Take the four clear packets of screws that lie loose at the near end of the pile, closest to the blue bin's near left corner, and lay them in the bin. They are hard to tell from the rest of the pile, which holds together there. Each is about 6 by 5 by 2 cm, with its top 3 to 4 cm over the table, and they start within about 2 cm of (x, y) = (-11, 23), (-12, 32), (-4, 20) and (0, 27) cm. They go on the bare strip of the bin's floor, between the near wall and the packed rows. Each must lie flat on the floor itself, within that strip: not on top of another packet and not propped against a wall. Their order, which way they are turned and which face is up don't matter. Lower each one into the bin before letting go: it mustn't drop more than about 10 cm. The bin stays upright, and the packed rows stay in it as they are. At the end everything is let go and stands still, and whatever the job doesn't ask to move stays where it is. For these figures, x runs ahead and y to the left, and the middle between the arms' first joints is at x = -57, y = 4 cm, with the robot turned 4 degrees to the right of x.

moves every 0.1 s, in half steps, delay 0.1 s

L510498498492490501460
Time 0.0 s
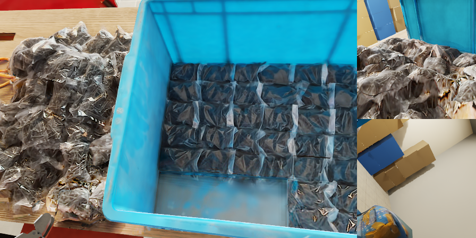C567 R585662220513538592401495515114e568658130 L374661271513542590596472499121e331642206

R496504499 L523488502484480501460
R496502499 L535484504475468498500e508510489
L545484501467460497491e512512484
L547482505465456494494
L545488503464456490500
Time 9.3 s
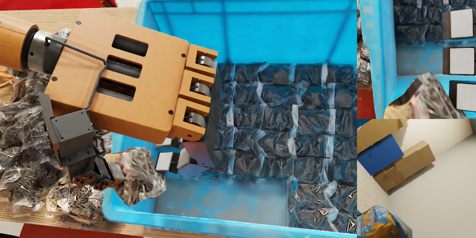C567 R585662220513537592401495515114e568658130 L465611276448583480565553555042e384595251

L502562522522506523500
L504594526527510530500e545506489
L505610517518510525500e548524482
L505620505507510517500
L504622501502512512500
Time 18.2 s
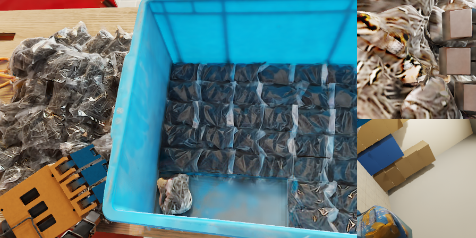C567 R585662220513537592401495515114e568658130 L423683273493598517521485596041e381657167

L498464500498504498500
L496448503497504496500
L492432503497506494500
L486418504494510491500
L491450506497508494500
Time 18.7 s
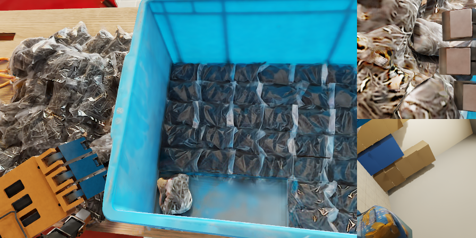C567 R585662220513537592401495515114e568658130 L422671273497599513526488596041e378658171

L496488503
hold
hold
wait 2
L501472504
L501446506496500501500
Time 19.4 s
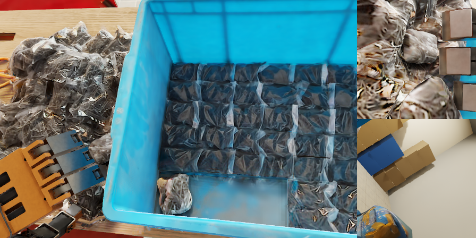C567 R585662220513537592401495515114e568658130 L421665274499599513528488595041e374658177

L498410511490504504500
L495382517489506506500
L488372524489508510500
L481376523486510512500
L480376526483514519500
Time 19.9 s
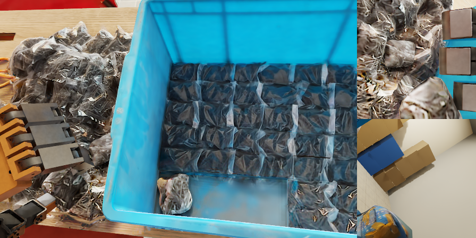C567 R585662220513537592401495515114e568658130 L420639276496600500533502594041e367653197

L480376526481518523500
L528398520482526527500
L575418514483532531500e538374638
L605444507488530528500e575390599
L620470501490528524500
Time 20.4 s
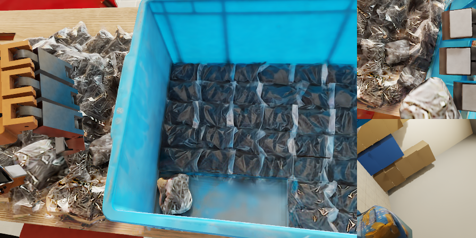C567 R585662220513537592401495515114e568658130 L428613281471595486550528582041e364628235

L627482496491526520500
L628496491493526519500
L624512492493524519500
L622528492493522521500
L604560491495516521500
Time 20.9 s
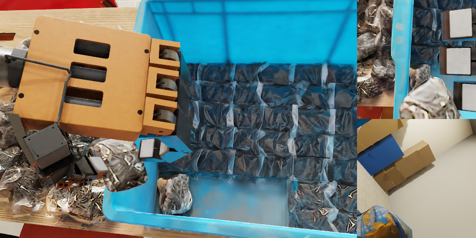C567 R585662220513537592401495515114e568658130 L461614280450586488560545566041e387608246

L584586493495510519500
L564606492494508515500
L543618493496504513500
L530622495496502511500
L524622496497502509500
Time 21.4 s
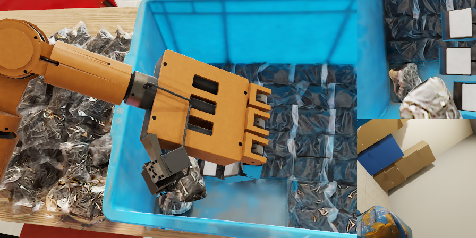C567 R585662220513537592401495515114e568658130 L479638279437577490558555560041e402601243

L517606495
L512592496498502502500
L506572497
L504554497498502502500
L504536499
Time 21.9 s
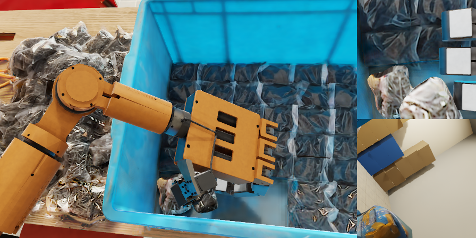C567 R585662220513537592401495515114e568658130 L481665278433574490557559557041e406604240

L502524498
L502508500
hold
hold
hold
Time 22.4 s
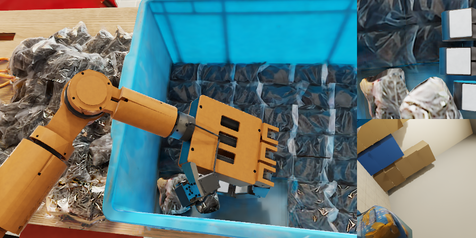C567 R585662220513537592401495515114e568658130 L482669278433574491557559557041e408602240

hold
L500500500500500500524
L500500500500500500524
L500500500500500500505
hold
hold
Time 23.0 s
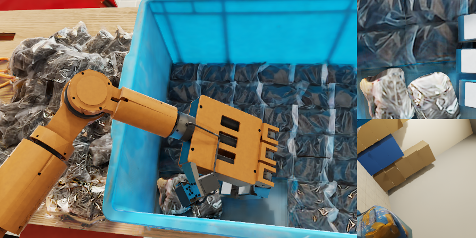C567 R585662220513537592401495515114e568658130 L482669278433574491557559557063e408602240

hold
hold
L500490500
L500480498
L498454500500498498500
L496434501501498496500
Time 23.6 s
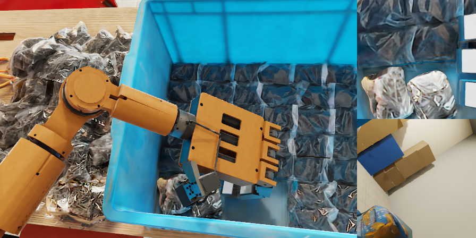C567 R585662220513537592401495515114e568658130 L483664277433574490557559557063e407602240

L490406502503496491500
L486384500502494488500
L481380505503494479500
L474382504504492473500
L467382499504490465500
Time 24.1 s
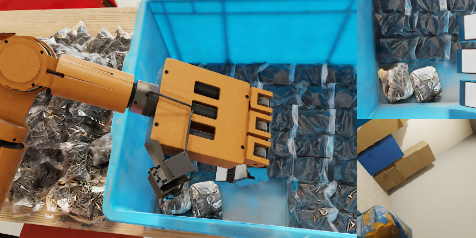C567 R585662220513537592401495515114e568658130 L480636278444582488561550561063e400607241

L467384495505488459500
L475412494505488467500
L483442493504492475500
L491472495502496488500
L496494499
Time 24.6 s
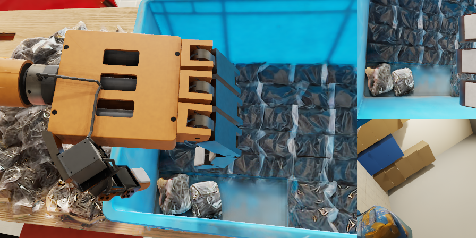C567 R585662220513537592401495515114e568658130 L473612277471595488567529569063e392617240

hold
hold
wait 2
L475498506502496498520
L451496512502492498520
L416496520504486499505
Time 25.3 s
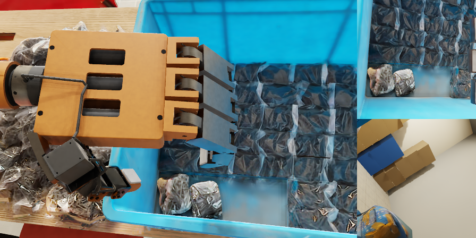C567 R585662220513537592401495515114e568658130 L470612277472595488565528570081e389619239

L391496526506482497500
L381500529506484497500
L385504529506486499500
L383512529506488497500
L383518531508490497500
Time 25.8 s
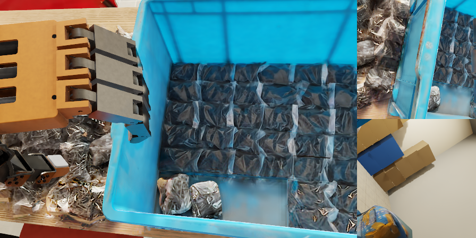C567 R585662220513537592401495515114e568658130 L441611284476597489556523580082e372625238

L390532532508496497500
L396544531510502496500
L422572529509516494500
L444598529509526494500e485504494
L471606523511526494500
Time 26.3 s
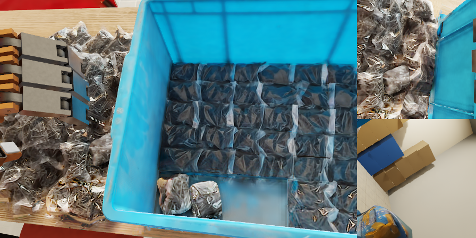C567 R585662220513537592401495515114e568658130 L415625293480598500560512579083e358629235

L489612522513524494500
L505616521515516494500
L516614522515510495500
L519588517514504498500
L518564509510500498500
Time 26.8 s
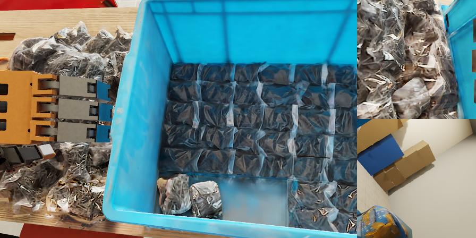C567 R585662220513537592401495515114e568658130 L415654300485597517573499569083e359630234

L511532504
L502508500
hold
hold
L502502502500490500468
L504506501500478500468
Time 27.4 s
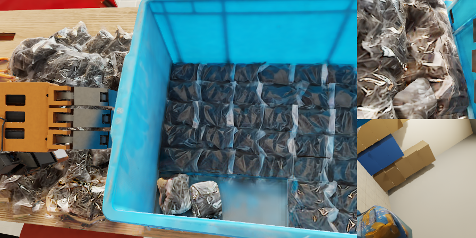C567 R585662220513537592401495515114e568658130 L417660301485597520572496570064e360634230

L506512499502464500505
L508512499502456500500
L508514499502454502500
L508516499502454502500
L508518499502454502500
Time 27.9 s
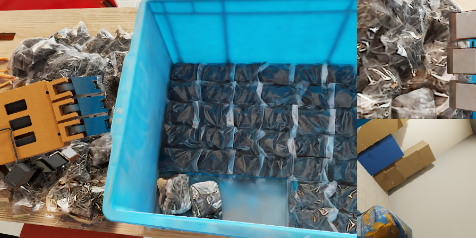C567 R585662220513537592401495515114e568658130 L419662301479596516543494590050e365648212

L508518499502454502500
L508518499502456502500
L508518499500454502500
L510522498500454502500
L508524501500454502500
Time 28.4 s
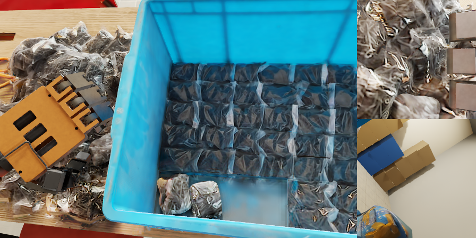C567 R585662220513537592401495515114e568658130 L421666302472596507501493600050e380655189

L512530498500454502500
L512534500501454504500
L510534498500462502500e533488444
L508536499500470500500e500498462
L502534500500484500500
